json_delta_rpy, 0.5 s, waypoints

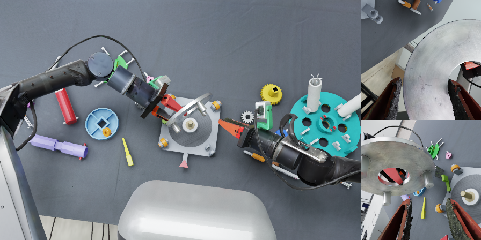R 378 -71 227, 46 82 -36, 33 -53 -78, 32. L 388 55 205, -37 -86 -36, 33 -48 81, 45. Camera 159 23 1027, 26 3 -96, 10 -99 0

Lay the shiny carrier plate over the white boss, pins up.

{"right": {"position": {"x": 12.9, "y": 6.7, "z": 6.7}, "rotation": {"roll": 3.5, "pitch": -1.5, "yaw": -0.9}}, "left": {"position": {"x": 3.7, "y": -3.0, "z": 12.5}, "rotation": {"roll": -1.5, "pitch": 3.4, "yaw": 1.3}, "grip": 0.36}}
